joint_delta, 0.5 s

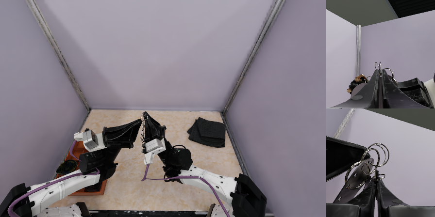R joints 56 83 55 76 3 -48, 271 9 476, 45 50 74, 23 -87 45, 4. L joints -46 74 47 86 10 -16, 219 34 497, 24 -49 84, -90 -43 1, 2. Camera -68 -52 857, 70 -1 -71, 1 -100 2

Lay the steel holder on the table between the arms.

R501499504498498498496 L500499499496502501498
